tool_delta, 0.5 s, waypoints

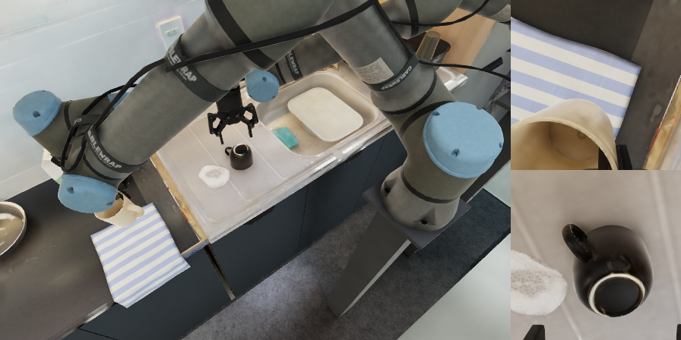R -101 691 628, 7 95 -29, 96 1 28, 88. L -374 625 391, 4 100 7, 58 -8 81, 7. Camera 800, -5 80 59, 100 6 0

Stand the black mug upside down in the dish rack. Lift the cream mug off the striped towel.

R524505588499499501499 L500500500500500500493
